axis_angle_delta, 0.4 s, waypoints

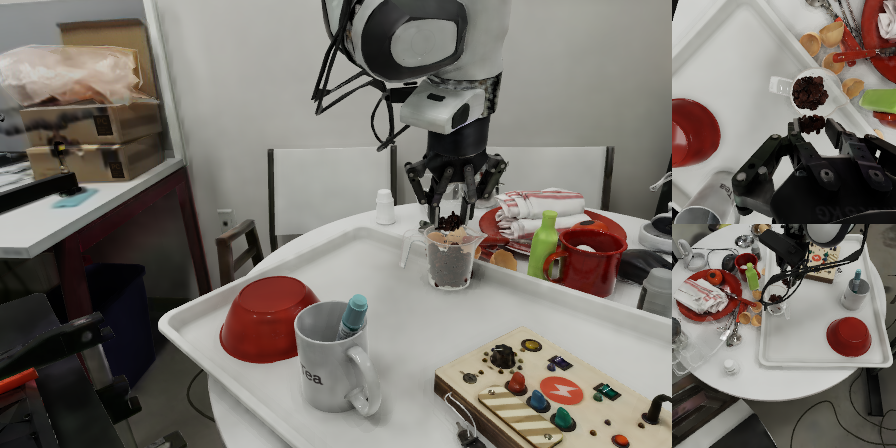R 671 4 138, 16 17 -97, 79 -62 2, 35. Camera 159 -364 396, 58 72 -39, 76 -65 -6

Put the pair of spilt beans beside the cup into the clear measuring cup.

position: 3.1 2.0 -1.0; rotation: -0.67 0.55 0.50 13.1; gripper: 0.0
